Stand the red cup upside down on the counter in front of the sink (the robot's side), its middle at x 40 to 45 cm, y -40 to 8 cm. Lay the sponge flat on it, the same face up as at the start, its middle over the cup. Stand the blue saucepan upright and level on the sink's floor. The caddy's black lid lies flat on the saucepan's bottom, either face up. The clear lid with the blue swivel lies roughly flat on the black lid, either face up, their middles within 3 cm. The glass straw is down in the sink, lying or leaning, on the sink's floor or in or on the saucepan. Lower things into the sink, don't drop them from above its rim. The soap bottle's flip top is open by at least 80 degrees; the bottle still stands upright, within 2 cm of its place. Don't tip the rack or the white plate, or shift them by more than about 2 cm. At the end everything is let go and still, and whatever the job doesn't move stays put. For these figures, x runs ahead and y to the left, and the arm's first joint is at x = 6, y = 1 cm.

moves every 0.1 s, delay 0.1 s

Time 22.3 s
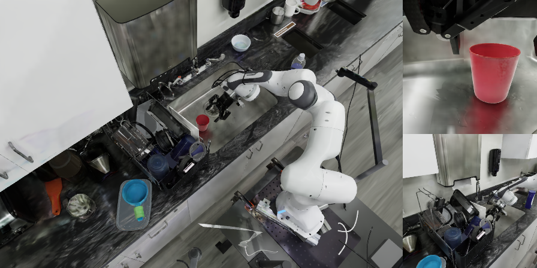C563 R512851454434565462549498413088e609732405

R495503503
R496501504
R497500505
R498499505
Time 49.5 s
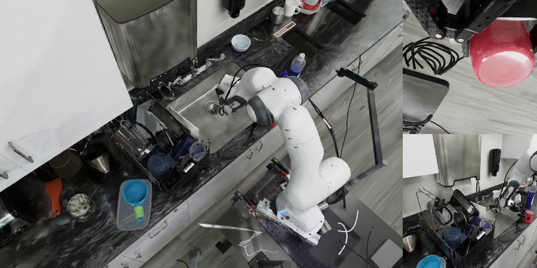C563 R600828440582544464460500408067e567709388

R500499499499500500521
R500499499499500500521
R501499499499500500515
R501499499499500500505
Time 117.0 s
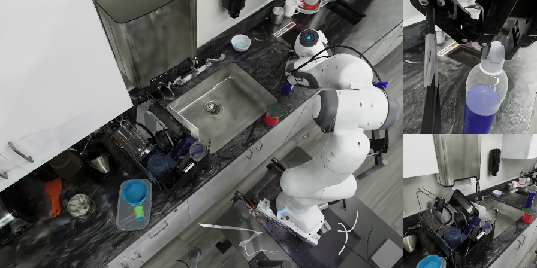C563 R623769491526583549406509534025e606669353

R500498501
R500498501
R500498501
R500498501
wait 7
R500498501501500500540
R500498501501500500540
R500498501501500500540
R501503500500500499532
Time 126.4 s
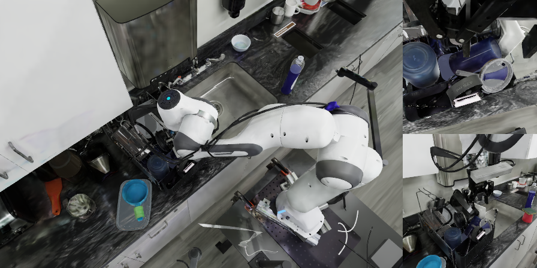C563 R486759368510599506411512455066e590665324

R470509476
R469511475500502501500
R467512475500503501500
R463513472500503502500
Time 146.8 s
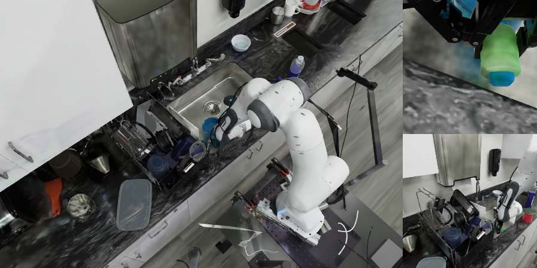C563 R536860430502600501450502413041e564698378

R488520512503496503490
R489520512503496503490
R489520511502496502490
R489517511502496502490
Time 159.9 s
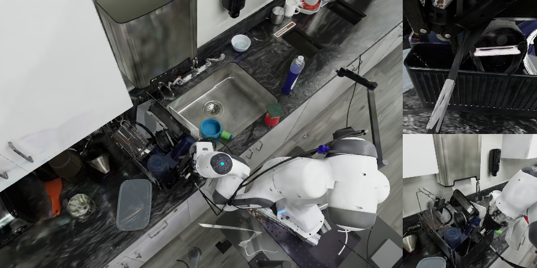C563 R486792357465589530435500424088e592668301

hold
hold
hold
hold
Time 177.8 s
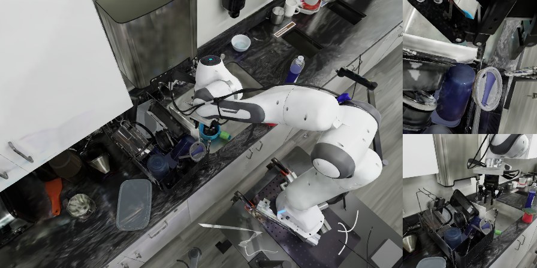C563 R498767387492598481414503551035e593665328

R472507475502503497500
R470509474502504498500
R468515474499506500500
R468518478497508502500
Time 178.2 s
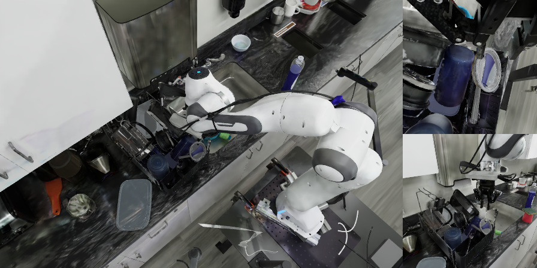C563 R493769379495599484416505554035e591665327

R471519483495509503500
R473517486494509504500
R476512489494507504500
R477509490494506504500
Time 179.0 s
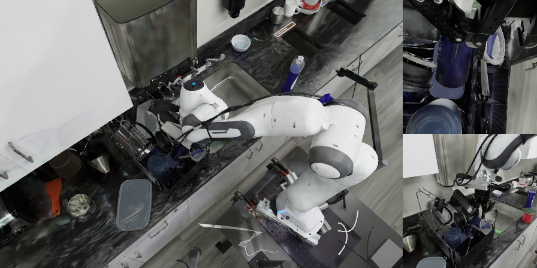C563 R487776373491597479423507564035e588665330

R480506491496504503500
R480506492496504503500
R482504493496503504500
R484502495497502503500
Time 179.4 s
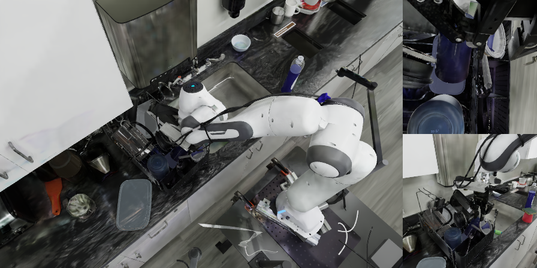C563 R485778371490597478425507566035e588666331

R485500496497501503500
R486499497497501503500
R485499497497501503500
R486499497498501503500
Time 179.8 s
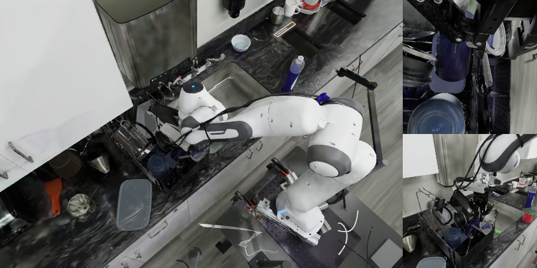C563 R484779370489597477426507567035e587666331

R487499498
R490499498
R493499500
R496499501
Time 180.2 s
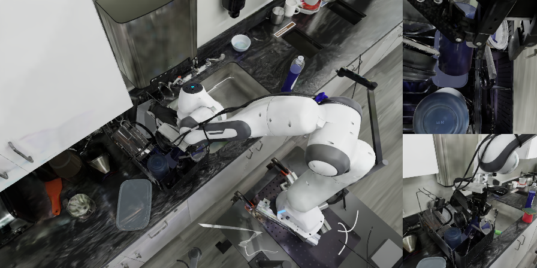C563 R482779370487596476426507567035e587666332

R498499501
hold
hold
hold
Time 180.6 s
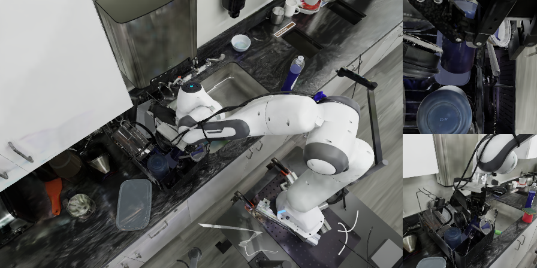C563 R481779370487596476426507567035e586666333

R502500500
R502500500
R502500500
R502500500
R502500500
R502500500
R502500500
R502500500
R502500500
R502500500
R502500500
R501508497
R501515495
R500520493
R497519494
R495518495
R494516496
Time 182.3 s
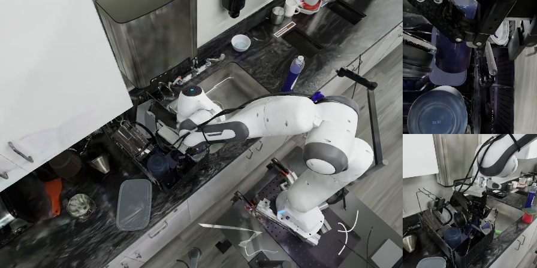C563 R482783368488596475426508567035e585666333

R494514497
R494513497
R494513497
R494513497
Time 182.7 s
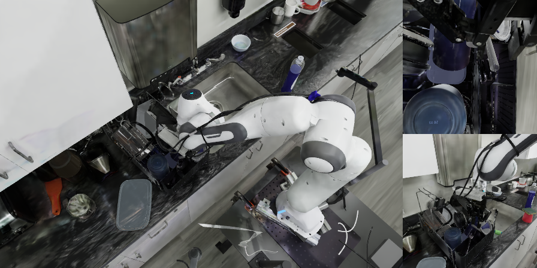C563 R482786367488596475426508567035e584667334

R494511498
R495509499
R495506500
R496504500
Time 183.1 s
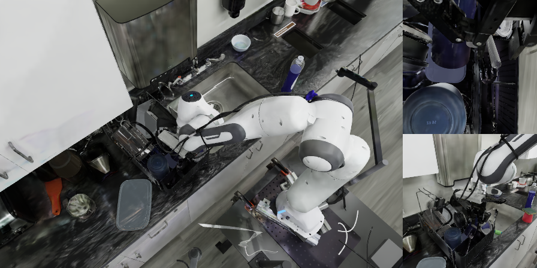C563 R481788367488596475426508567035e583667335

R496503500
R496503500
R496503500
R497503499
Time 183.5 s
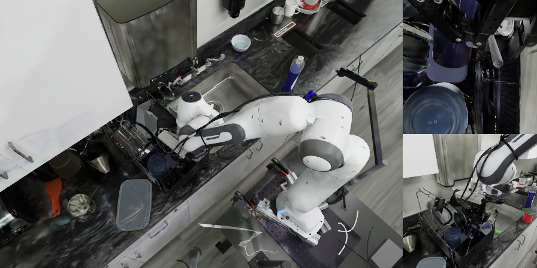C563 R481789367487596476426507567035e583667335

R499502500
hold
hold
hold
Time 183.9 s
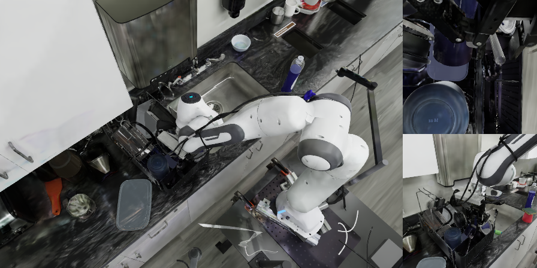C563 R480789366487596476426507567035e582667336

hold
R500499501500500500465
R500499501500500500465
R500499500500500500468
R500499500500500500478
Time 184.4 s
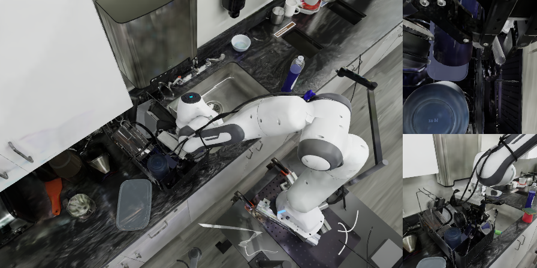C563 R480789366487596476426507567013e582667336

R500499500500500500488
R500499500500500500490
R500499501500500500490
R500499500500500500490
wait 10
R495490496
R490482491
R484471485
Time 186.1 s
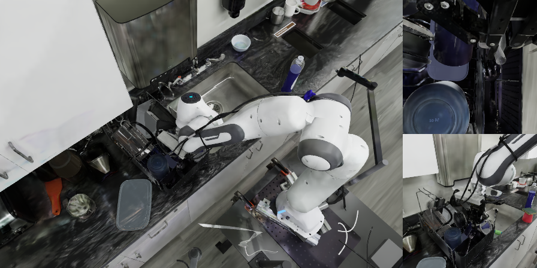C563 R480789366487596476426507567010e583667336

R479463481
R475455476
R473451474
R472449472
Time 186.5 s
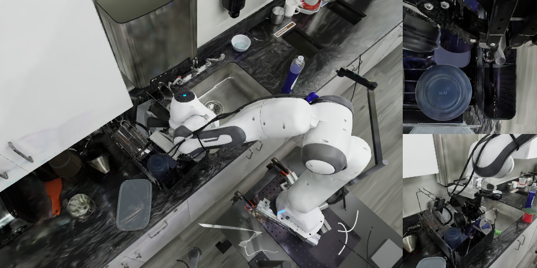C563 R472776360485596476426506567010e584667333

R472448472
R474449473
R475449475
R489443485506501498490
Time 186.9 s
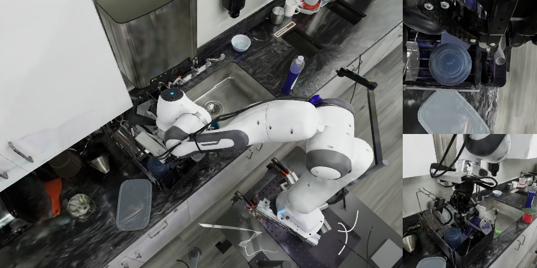C563 R464762352485596476426505567010e585666330

R502437494512502498490
R518446508515505498490
R529457517517507498490
R536469524516508498490
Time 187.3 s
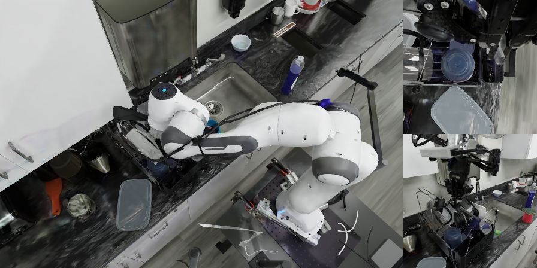C563 R464743352484598490429496570010e589665324

R540485532515509497490
R543497538514510496490
R544505540513510496490
R535507531510508497490
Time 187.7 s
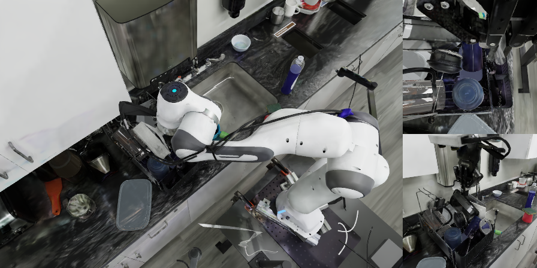C563 R473738361486599506435486575010e596664317

R533509531509508498490
R532509533510508498490
R535510538511509498490
R529509531509507499490
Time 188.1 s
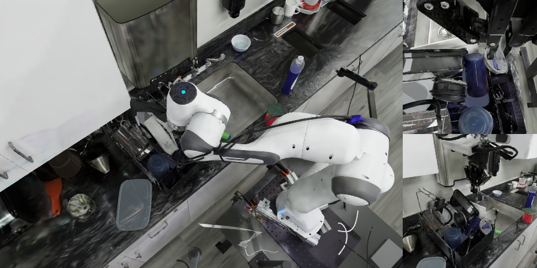C563 R482739371490598516441481579010e599665313

R529509531509507499490
R530509533510508499490
R534510537512509499490
R528509531510507499490
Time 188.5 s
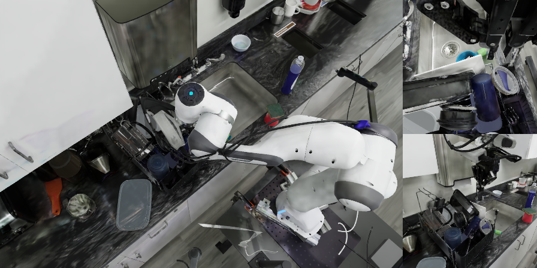C563 R490741380493596526448475581010e602665309

R529510531510507499490
R530510532510507499490
R533511537511508498490
R527510530509506498490
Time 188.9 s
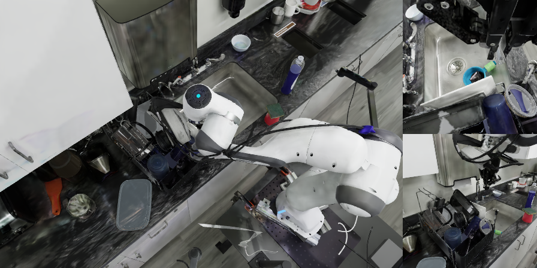C563 R497742388497594534453469583010e603666306

R526513530508505498490
R526517531507505497490
R528520535507506497490
R522518528506505497490
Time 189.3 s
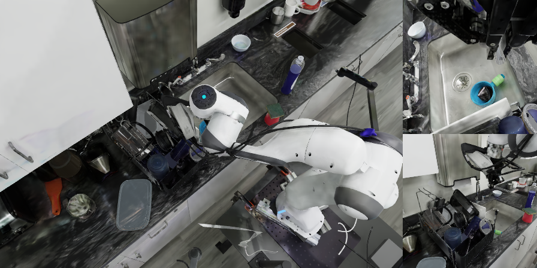C563 R505746399502591542459463583010e602666305

R520522528504503497490
R517527528503502496490
R518532532502502495490
R513530527501502496490
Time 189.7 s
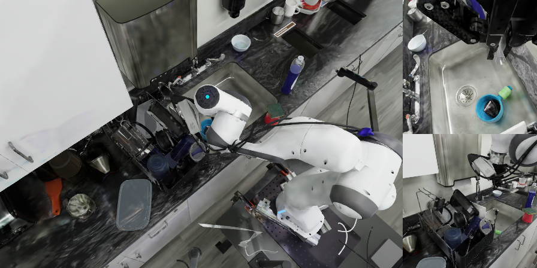C563 R512751408508589546461460583010e600666306

R510534527499501496490
R508537527498500496490
R508541529497500495490
R505536524497499496490
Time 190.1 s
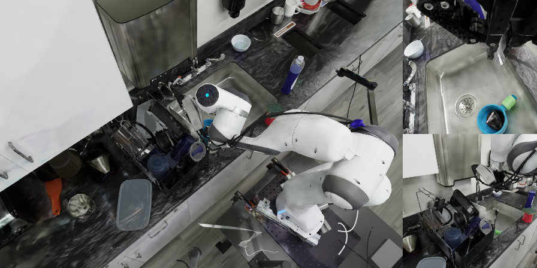C563 R516758414512588546461462584010e597665311

R504538524496499496490
R504539526495499496490
R505541529495499495490
R501535525496499496490
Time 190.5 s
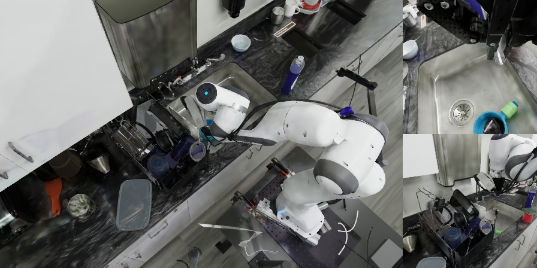C563 R520767421517588544460466585010e593665320

R500537526495499496490
R500539527495499496490
R502542529495500496490
R501536524495500497490
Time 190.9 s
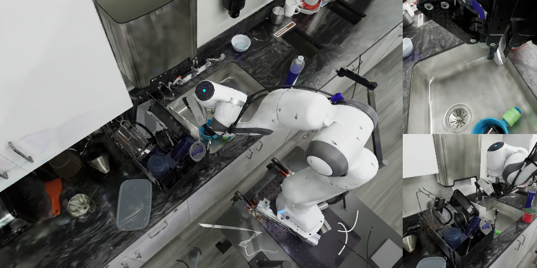C563 R523776428522588541459470586010e590665331

R502538525495500496490
R504539527495500495490
R507542530494500494490
R506537525494500495490
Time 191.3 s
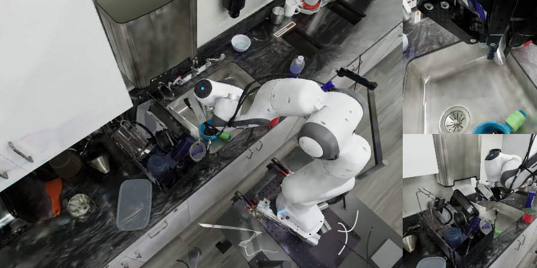C563 R525786435526588539458474587010e588668343

R506539526494500495490
R507540527495500495490
R509543529495500494490
R506537524495500495490
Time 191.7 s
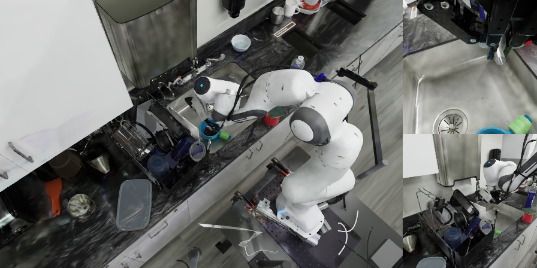C563 R529796443531588535457480588010e586673356

R506539524495500494490
R506540525495500493490
R507543528495500493490
R505537523496500494490
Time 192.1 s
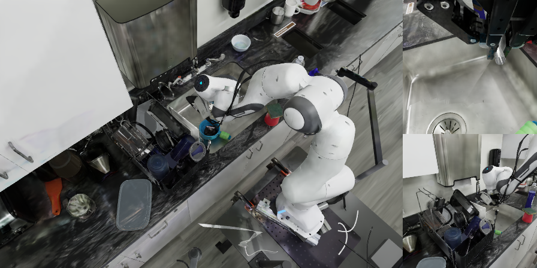C563 R532804449535588532457484589010e584678365

R505539524495500494490
R506541525495499493490
R508543528495499492490
R506538523495498493490
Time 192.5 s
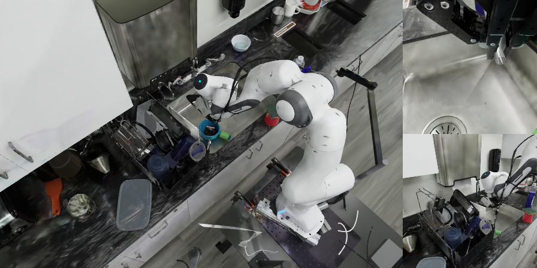C563 R535815457540587529459488590010e581686375

R506541522495498493490
R506543522494497493490
R507546524494497493490
R505540520495497494490
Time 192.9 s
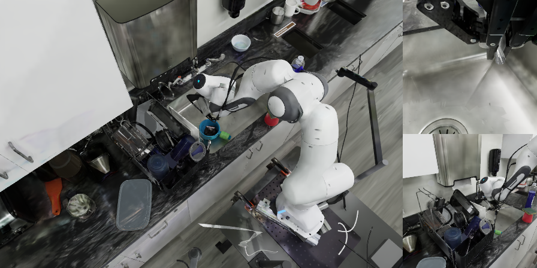C563 R537824463543586527460492591010e579693382

R504543518495497494490
R504547515495497494490
R504551515495497494490
R503543512496496495490
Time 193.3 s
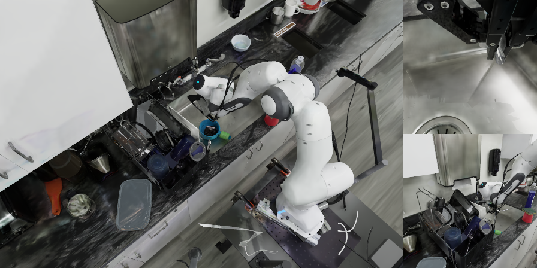C563 R539835467546585524460495592010e576702388

R502546509496496495490
R501548506497496496490
R500553505497496497490
R498546504498496498490
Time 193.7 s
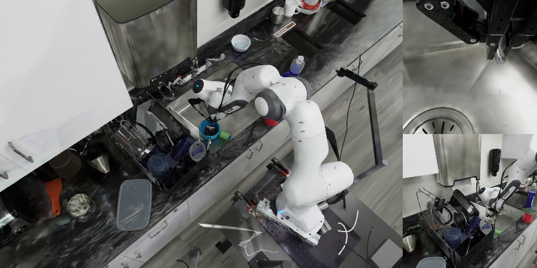C563 R540847469549584523460498592010e572712392

R497547503498496498490
R497544503499497499490
R497542503
R497538503
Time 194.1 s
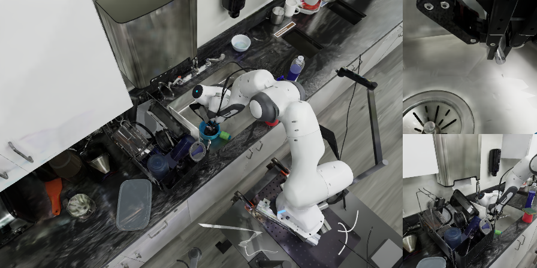C563 R540858470549584522459500591010e570720394

R498531503
R498527502
R498524502
R498522501
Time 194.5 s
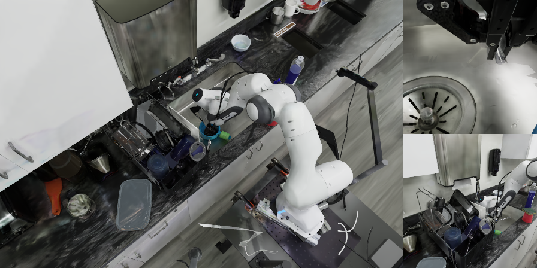C563 R540864470549584522459500591010e569725395

R499521501
R499520500
R499520500
R499520500
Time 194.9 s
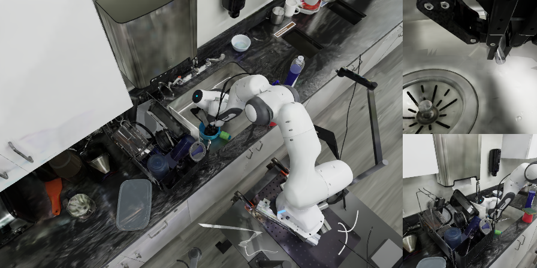C563 R540868470549584522459500591010e568728396

R499518500
R499515500
R499513499
R499511499
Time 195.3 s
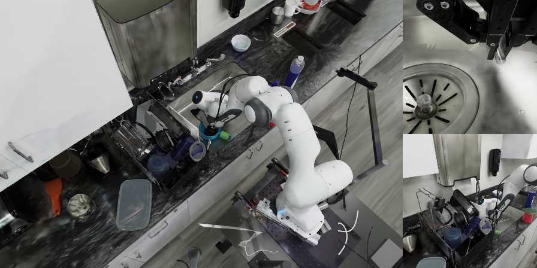C563 R540870470549584522459500591010e567730396

R499510499
R500509499
R500506499
R500503500
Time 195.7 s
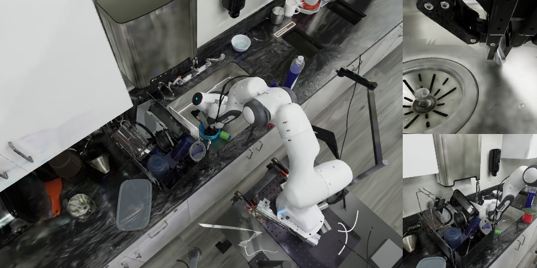C563 R540872470549584523458500591010e566731396

hold
hold
hold
hold
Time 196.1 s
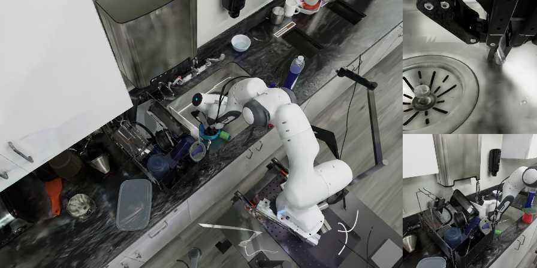C563 R540872470549584523457500590010e566732396

hold
hold
R501499499499500500530
R501499499499500500530
R501499499499500500530
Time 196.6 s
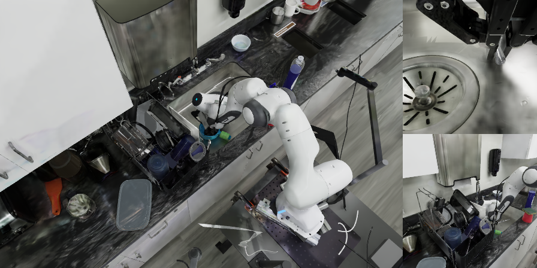C563 R540872470549584523457500590015e566732396

R501499499499500500520
R501483499499500500511
R501467499
R499443496499498500500
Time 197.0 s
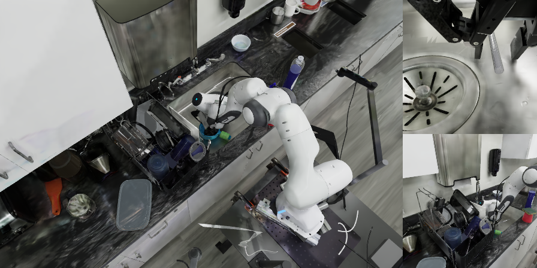C563 R539871471549584524457500590041e566730395

R500425490498497500500
R497415475495492500540
R500434471495494500540
R499436461493490500540
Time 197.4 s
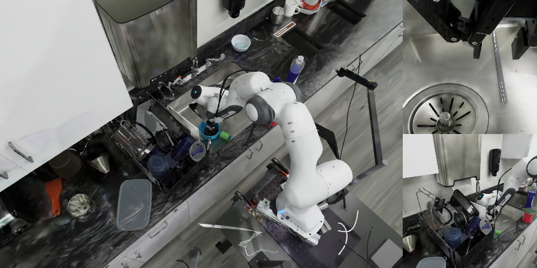C563 R535852472546584527451498587053e568717392

R498439453492486500536
R494435447490482501526
R491429444490479502517
R497444455492485502508
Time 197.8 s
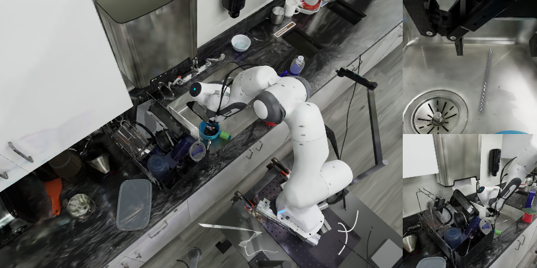C563 R531835463541586529438504578088e572701384

R498443455492484502500
R497442454492482502500
R493437451491479503500
R491430448491478503500
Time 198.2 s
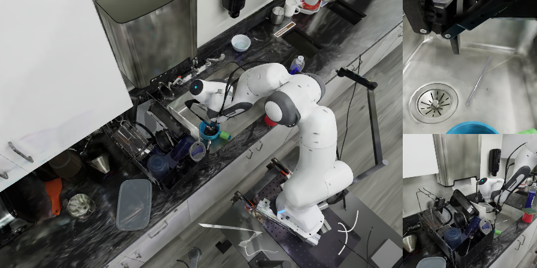C563 R527820452534589529424508565088e577686373

R491426447491477502500
R493425447492477502500
R493426448492477502500
R494428449492476502500
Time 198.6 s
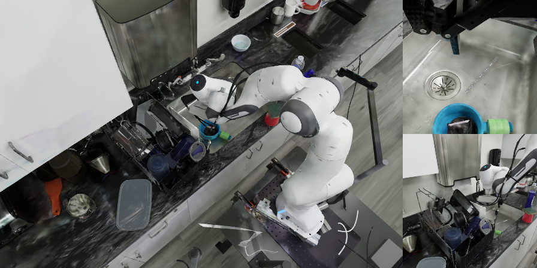C563 R520799439525593527411510545088e583674358

R495429450493476502500
R494431449493476501500
R494433448493476501500
R490440444494475500500
